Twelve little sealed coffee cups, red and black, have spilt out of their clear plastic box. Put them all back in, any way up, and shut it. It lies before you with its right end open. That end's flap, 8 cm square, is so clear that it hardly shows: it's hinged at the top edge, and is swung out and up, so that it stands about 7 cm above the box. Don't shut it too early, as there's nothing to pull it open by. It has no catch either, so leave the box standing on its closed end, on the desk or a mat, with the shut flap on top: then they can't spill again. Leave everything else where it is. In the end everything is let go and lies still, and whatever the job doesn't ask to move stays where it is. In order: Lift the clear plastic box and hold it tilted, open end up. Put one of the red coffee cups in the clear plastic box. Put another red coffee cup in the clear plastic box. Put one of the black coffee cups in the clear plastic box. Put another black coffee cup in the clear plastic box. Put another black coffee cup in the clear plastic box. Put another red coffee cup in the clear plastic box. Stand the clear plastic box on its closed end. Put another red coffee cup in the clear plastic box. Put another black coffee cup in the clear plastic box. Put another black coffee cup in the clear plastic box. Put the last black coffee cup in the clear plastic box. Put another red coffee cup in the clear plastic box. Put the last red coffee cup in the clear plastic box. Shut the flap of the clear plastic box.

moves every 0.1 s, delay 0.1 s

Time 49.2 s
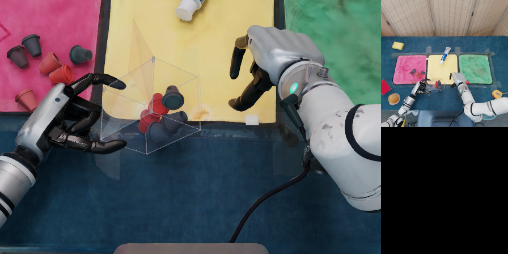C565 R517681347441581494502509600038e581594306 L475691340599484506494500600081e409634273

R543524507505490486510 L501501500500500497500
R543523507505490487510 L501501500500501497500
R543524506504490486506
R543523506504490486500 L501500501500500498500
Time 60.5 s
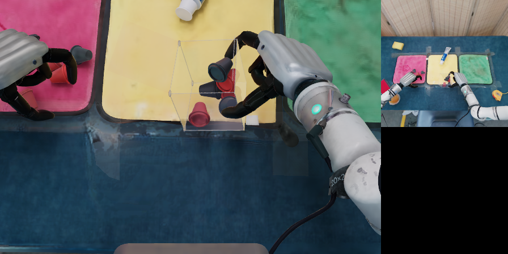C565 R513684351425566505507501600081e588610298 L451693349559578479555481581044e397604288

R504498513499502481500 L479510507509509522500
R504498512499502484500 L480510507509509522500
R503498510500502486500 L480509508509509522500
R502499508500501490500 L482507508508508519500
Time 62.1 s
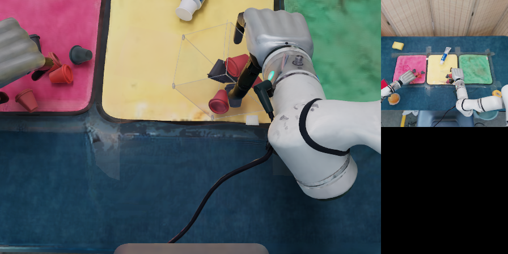C565 R515683357449586505510500600082e572602308 L435699355505600494578500563044e398598291

hold
L501512499500501500500
L502523499500503500500
L502525498
L502519500
L502510500500501499460
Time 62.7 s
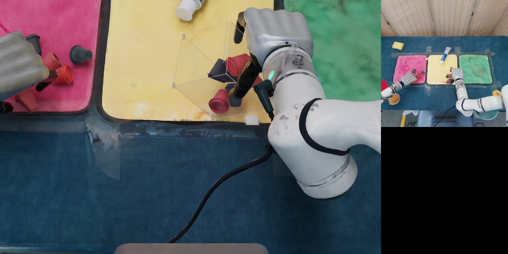C565 R515683357449586505510500600082e572602308 L436708355505600493579500561044e400604291

L501504499500500500460
L500500501500500500478
L500500500499500500478
L499500500500500501478
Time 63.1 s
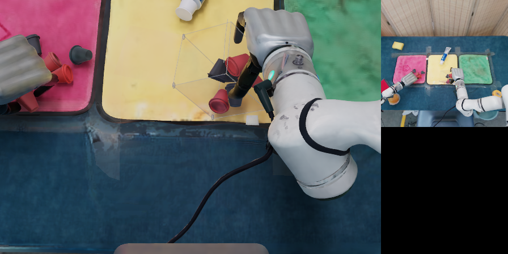C565 R515683357449586505510500600082e572602308 L436709355506600493579500561027e401606291

hold
hold
hold
hold
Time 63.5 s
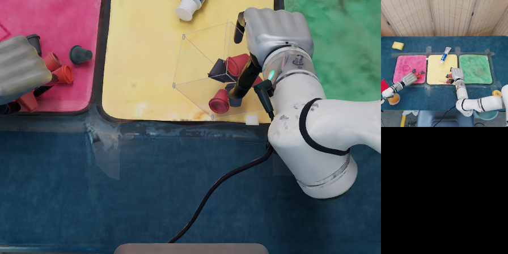C565 R515683357449586505510500600082e572602308 L436709355505600493579500561027e400604291

L500489500
L500477500
L505461504501499498490
L511452504500497496490
L524454505498493493490
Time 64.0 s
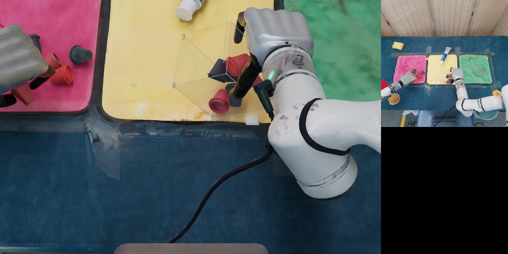C565 R515683357449586505510500599082e572602308 L438696354508599491578499563027e397595291

L533460505497490490490
L539463503496489488490
L537465502496488488490
L541473501495487488490
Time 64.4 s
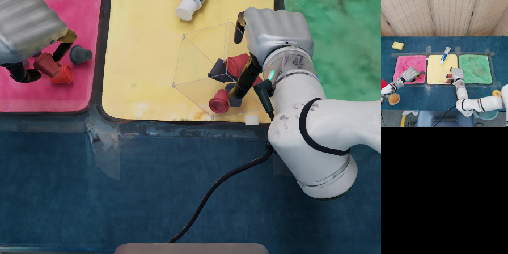C565 R515683357449586505510500599082e572602308 L453680356523597490567492573027e396587290

L545480501494487487490
L551486502494487486490
L552490503496488487490
L552494501495488488490
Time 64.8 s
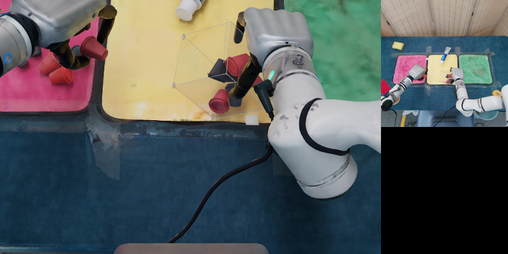C565 R515683357449586505510500599082e572602308 L472674356542590489551487585027e402587296

L551494501495488488490
L550496501496489489490
L549498501497490490490
L539508500498494494490
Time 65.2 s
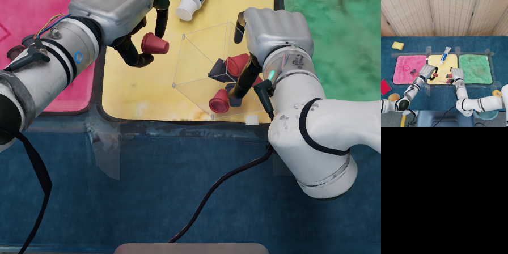C565 R515683357449586505510500599082e572602308 L492673357557582492534486593027e414594304

L529516499499497497490
L518517499
L512512499
L505505501501500500522
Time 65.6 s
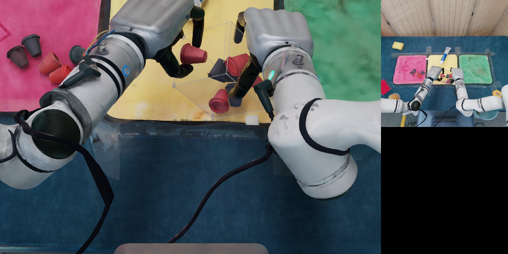C565 R515683357449586505510500599082e572602308 L501679356560580492531486594027e422601307

L502502501501500500522
L500500502500499500518
L499500501500499501506
hold
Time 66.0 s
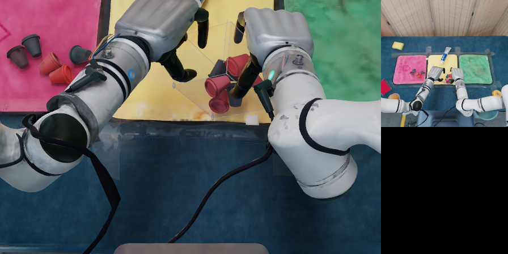C565 R515683357449586505510500599082e572602308 L501680356560580492531486594038e423602307

hold
hold
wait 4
L494491501
L487482502
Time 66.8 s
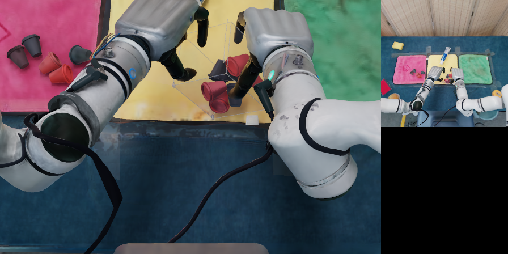C565 R515683357449586505510500599082e572602308 L501678356559580492531486594038e422600307

L474482507499495501500
R500500500500500501500 L465488509498491503500
R500500499 L458497511497486505500
R500501499500500502500 L454503513497483506500
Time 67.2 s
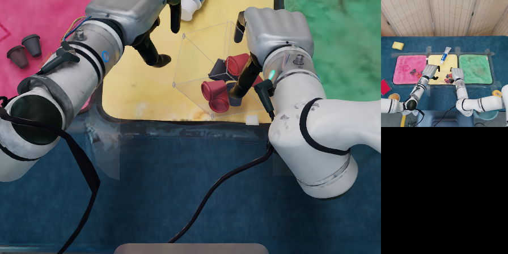C565 R515683357449586506510500599082e573602308 L488673360557582497521489597038e418594306

R500501499500500503500 L454505513497483506500
R501501499 L455504513497483506500
R500501499500500503500 L454505513496483506500
R500501499500500504500 L454505514496483506500
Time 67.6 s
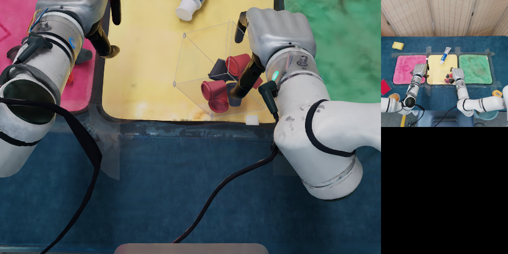C565 R515683357446584506510500599082e574603307 L469676364549587505497496600038e418591306

R501501499500501503500 L454507514497482506511
R501500500500501503500 L456509514497482506511
R500500499500500503500 L461519511496483506507
R500501499500500503500 L465526510497483506500
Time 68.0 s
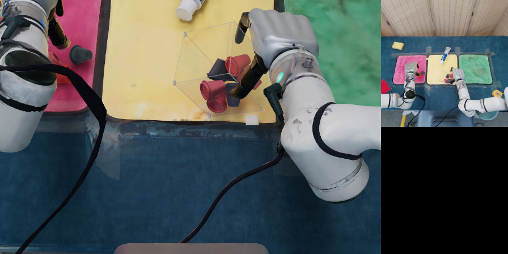C565 R515683357443582506511500599082e576603306 L451680370538592512472499596045e421593307

L467532508496483506500
R500501499500500502500 L466533508496483506500
L471530507497485505500
R500500499500500502500 L475527506497487505500
